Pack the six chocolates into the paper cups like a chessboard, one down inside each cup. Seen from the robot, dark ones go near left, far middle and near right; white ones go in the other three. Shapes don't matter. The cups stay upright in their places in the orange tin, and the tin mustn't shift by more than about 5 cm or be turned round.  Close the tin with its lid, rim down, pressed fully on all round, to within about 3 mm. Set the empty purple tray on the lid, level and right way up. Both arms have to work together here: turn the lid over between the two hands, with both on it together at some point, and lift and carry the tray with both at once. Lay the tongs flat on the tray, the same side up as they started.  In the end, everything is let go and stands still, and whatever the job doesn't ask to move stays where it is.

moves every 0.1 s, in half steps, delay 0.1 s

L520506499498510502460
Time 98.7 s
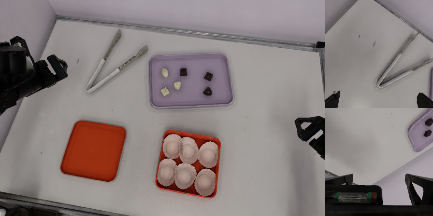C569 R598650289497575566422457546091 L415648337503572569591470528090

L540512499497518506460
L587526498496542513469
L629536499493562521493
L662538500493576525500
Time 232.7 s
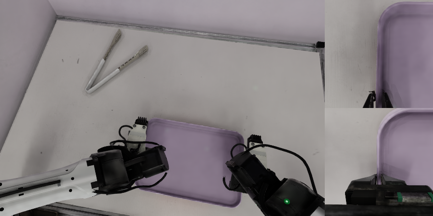C569 R556671266506593537402499518006 L482671280507590543598501482006

R504512503 L497512504506500499494
R506506503 L497508504506500499494
R506502503 L497504504506500499494
R506502503 L497502504506500497494
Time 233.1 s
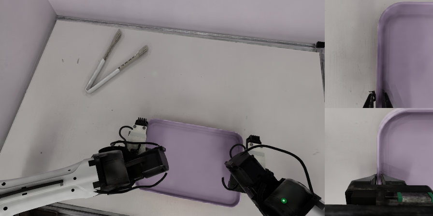C569 R556673266506593537402499518006 L482673280507590543598501482006

R506502503 L497502504506500497494
R506502503 L497502504506500499494
R504502501 L496498503
L496496501
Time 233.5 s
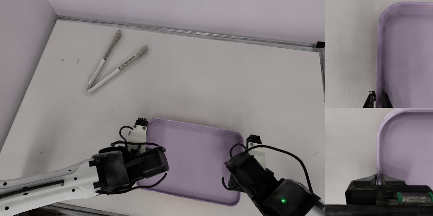C569 R557673266507592539402500518006 L482673280508589545598500482006

L496496501
R501500496 L496496499
R501500496 L496496499
R501500496 L496496499
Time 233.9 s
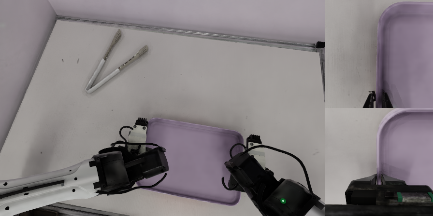C569 R557673267507592539402500518006 L483674281509589545598500482006

R501500496 L496496499
R501500496 L496496499
R501500496498500500521 L496496499500500500520
R501500496498500500521 L496496501500500500520
R501500496498500500518 L498496500500500500518
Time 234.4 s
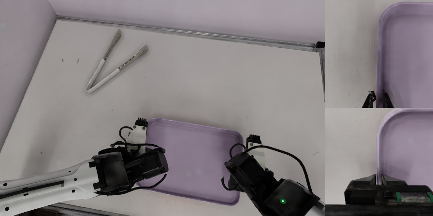C569 R557673266508592539402501518025 L480674281506588547598503482024

L510496497
R496500499 L514496496497502494500
R496498501 L512496496497500494500
R496498501 L512496496497500494500
R496498501 L512496496497500494500
R494498501 L512496498497500494500
R496480499 L512476498497500494500
R496460499 L512456498497500494500
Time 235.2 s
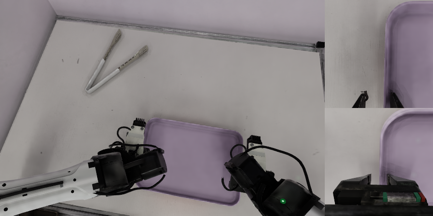C569 R557673266508592539402501518026 L480674281505588547598503482025

R498424502 L509420505
R499390508 L506390511
R535392532 L481406555501504496500
R577412546502498500500 L452438595502508500500
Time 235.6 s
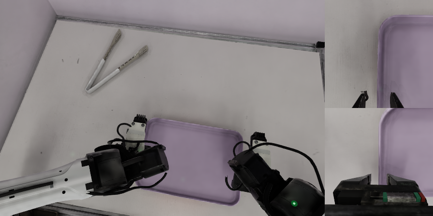C569 R557660268506591541402498518026 L483661281510588546598499481025

R617446563497496494500 L427484633503510504500
R625460572497490494500 L424510652503512506500
R618462581499482496500 L433526648503518506500
R611462590502478498500 L449526644504524501500
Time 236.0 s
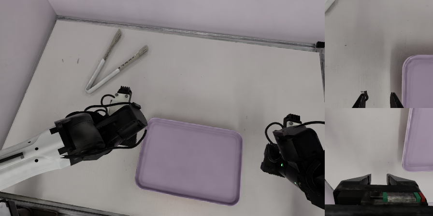C569 R576654276510591540403500525026 L471658299508589546598500482025

R594470586504476497500 L454526650504526499500
R580474582504476497500 L456534651504526499500
R553478565506478499500 L456538655504526501500
R534476558508480501500 L463528662506524497500
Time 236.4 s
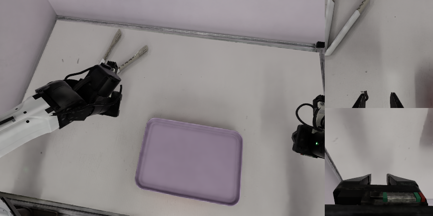C569 R593651286510592538403502522026 L459662320510589544597501476025

R514480543508484501500 L464514666509524495500
R503482534508488503500 L462512669509524495500
R498486529508490501500 L456516665510524497500
R498488527508494503500 L453522662508524497500
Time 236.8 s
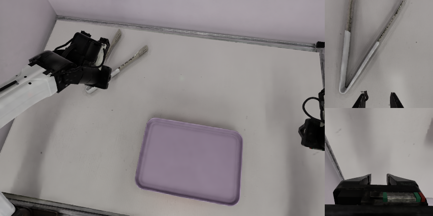C569 R596650289509592539401502517026 L449665348514588545595501469025

R500488526508496501500 L456526641506522497500
R500488526508496503500 L458528621502520500500
R501488524508496501500 L469526583500516500500
R503490520506498501500 L481522557498514500500
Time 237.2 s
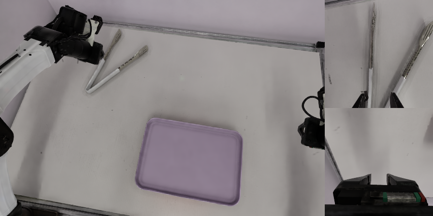C569 R596649290508591540401502515026 L442666366517586547593502464025

R502494512 L492520527496510499500
R501496506 L498516516498508498500
R500500500 L497518510
L494518513
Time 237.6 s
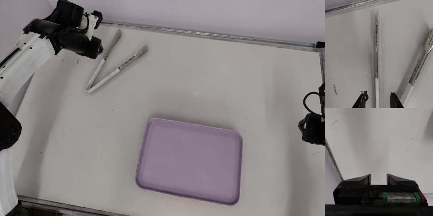C569 R596648293507590542401501514026 L441667370519587546591502459025

L494518513
L494516513
L494516513
L496510513
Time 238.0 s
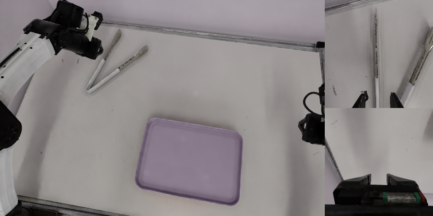C569 R596648293507590542401501514026 L441668370520587545591501458025

L499500510
L503492508
L505490507
L503492506
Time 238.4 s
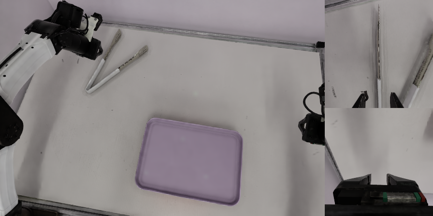C569 R596648293507590542401501514026 L440670371520587544591500458025

L503492504
L502496502
hold
hold
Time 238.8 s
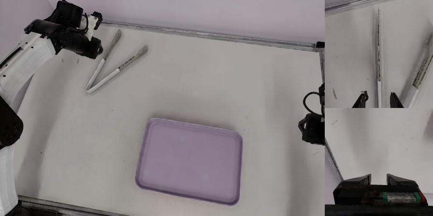C569 R596648293507590542401501514026 L441669372520587545591501458025

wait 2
L500516498500500500510
L500534498500498500510
L499560496498498500507
L499584490
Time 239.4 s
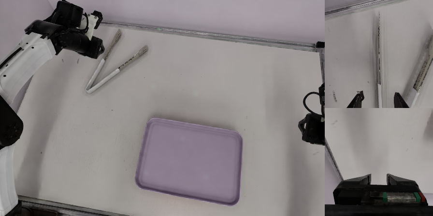C569 R596648293507590542401501514026 L441670373521586547591501458035

L499586492
L499584494
L499580496
L499580494
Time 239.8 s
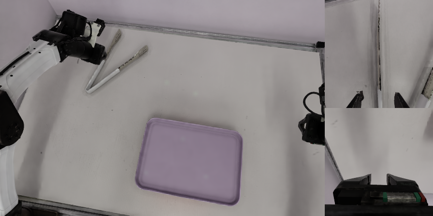C569 R596648293507590542401501514026 L441679373521586547591501458036

L499570492
L499562490
L498552488
L496544488
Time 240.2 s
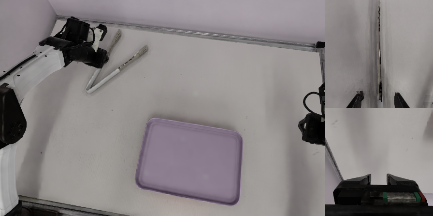C569 R596648293507590542401501514026 L441685373521586547591501458036

L496542486494498503500
L496540482492498503500
L495540480492498503500
L493540481490498503500
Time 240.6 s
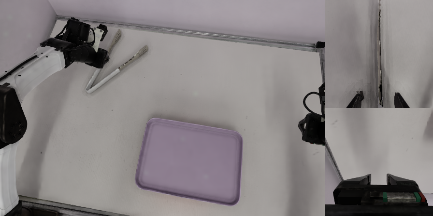C569 R596648293507590542401501514026 L441686374521585549591501458036

L493538481490498503500
L494532485492498503500
L496522488494498503500
L495512495
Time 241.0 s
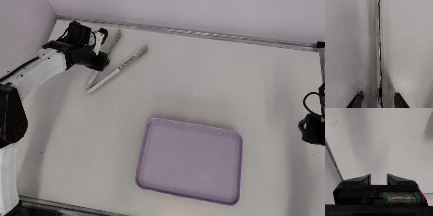C569 R596648293507591542401501514026 L440690372520587546591501458036

hold
hold
hold
L500498500500498500464
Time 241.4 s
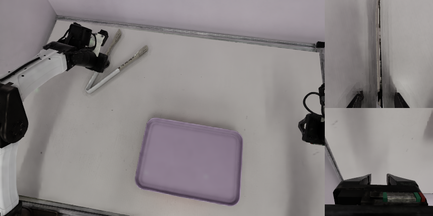C569 R596648293507591542401501514026 L440690372520587545591500459036

L500498500500498500464
L500498498500500500481
L500500498498500500495
L500500498498502500495
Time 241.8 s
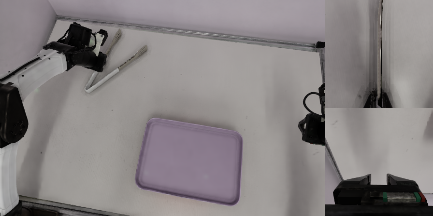C569 R596648293507591542401501514026 L440690372520587546592500460005

L500500498498502500495
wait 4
L500480498
L500458498
L500414498
L500374502
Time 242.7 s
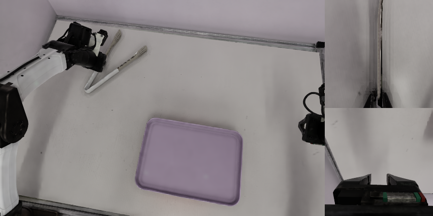C569 R596648293507591542401501514026 L440689370519588543592500460005

L506336501508502499495
L512310500512504496495
L538322467512518496496
L562336435512530496495
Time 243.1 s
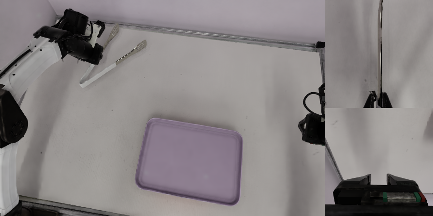C569 R596648293507591542401501514026 L440677371518590541591500459005

L594374401511542494495
L617406383511552492496
L626440374509556491496
L624452384511558488496
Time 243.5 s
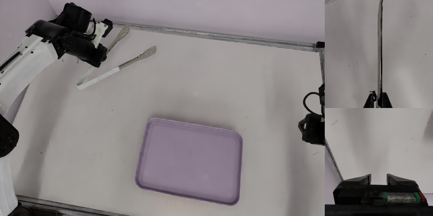C569 R596648293507591542401501514026 L451664356523590536583501444005

L621454395512556486496
L622446399516556484496
L626438398518556483496
L627438394516556482496
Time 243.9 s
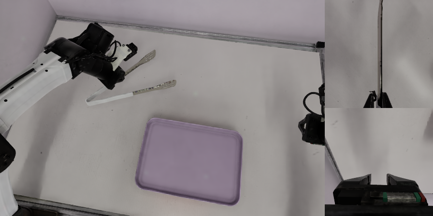C569 R596648293507591542401501514026 L467666338531592525565499424005

L627438392516556482495
L622444389511556480495
L618450387510556483495
L618450385509556481495
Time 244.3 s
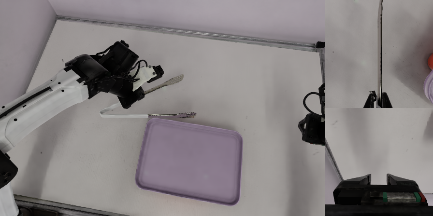C569 R596648293507591542401501514026 L486665319538591516539500408005

L618450385508554483495
L619452383506554483495
L616456389504544483495
L613470396502534484495
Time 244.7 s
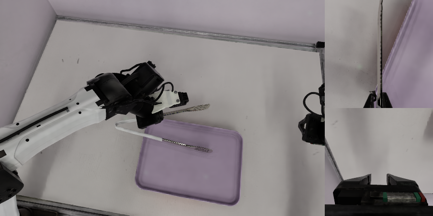C569 R596648293507591542401501514026 L500663303543590508517501401005

L598492404500520488495
L589500413499512490495
L574492438500502488495
L564480463502498486495
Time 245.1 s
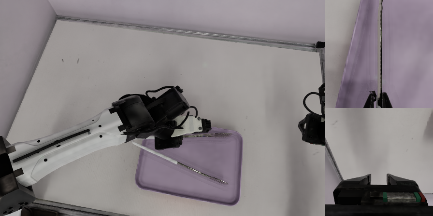C569 R596648293507591542401501514026 L514666285543590500502499400005

L547470490504494483495
L537464505504494483495
L532464510504494483495
L531466508504496483495
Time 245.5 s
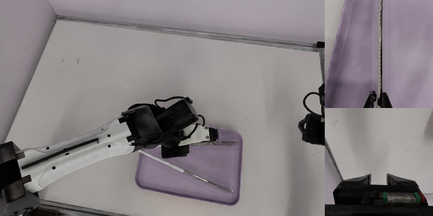C569 R596648293507591542401501514026 L516666283543590501503499400005

L529468506504498485495
L529468506504498485495
L527470504504498485495
L520480501503500490495
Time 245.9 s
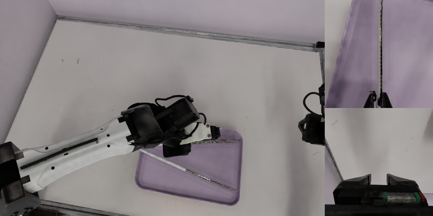C569 R596648293507591542401501514026 L518664284546589502505500400005

L510490499
L503492496
L501494496
L499496496
